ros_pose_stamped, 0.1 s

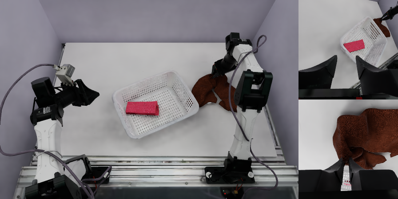R 487 -306 68, 16 2 -99, -92 -37 -15, 11. L 279 267 235, 75 -53 -39, -35 -83 44, 45. Camera -166 32 953, 50 0 -87, 0 -100 0
right_pose: {position: {x: 0.4866, y: -0.3056, z: 0.0683}, orientation: {x: -0.827, y: 0.557, z: -0.061, w: 0.050}}
right_gripper: {position: 0.0106}
left_pose: {position: {x: 0.2787, y: 0.2671, z: 0.2346}, orientation: {x: 0.834, y: -0.048, z: 0.467, w: 0.291}}
left_gripper: {position: 0.0445}

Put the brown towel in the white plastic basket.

right_pose: {position: {x: 0.4810, y: -0.3057, z: 0.0601}, orientation: {x: -0.825, y: 0.562, z: -0.048, w: 0.039}}
right_gripper: {position: 0.0000}
left_pose: {position: {x: 0.2794, y: 0.2676, z: 0.2349}, orientation: {x: 0.832, y: -0.047, z: 0.470, w: 0.290}}
left_gripper: {position: 0.0455}
